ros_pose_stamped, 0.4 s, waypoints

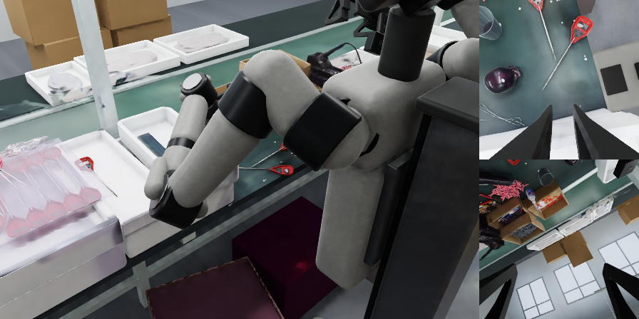R 277 -254 434, 77 3 -63, 30 86 41, 89. L 440 -26 160, -7 -49 -87, -97 23 -4, 22. Camera -298 552 726, 63 -53 -57, -65 -76 0
right_pose: {position: {x: 0.2768, y: -0.2535, z: 0.4337}, orientation: {x: 0.234, y: 0.873, z: 0.126, w: 0.410}}
right_gripper: {position: 0.0892}
left_pose: {position: {x: 0.4403, y: -0.0265, z: 0.1597}, orientation: {x: 0.597, y: -0.761, z: 0.174, w: 0.185}}
left_gripper: {position: 0.0218}

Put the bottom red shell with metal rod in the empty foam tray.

right_gripper: {position: 0.0890}
left_pose: {position: {x: 0.4061, y: -0.1244, z: 0.0684}, orientation: {x: 0.396, y: -0.885, z: 0.104, w: 0.222}}
left_gripper: {position: 0.0228}
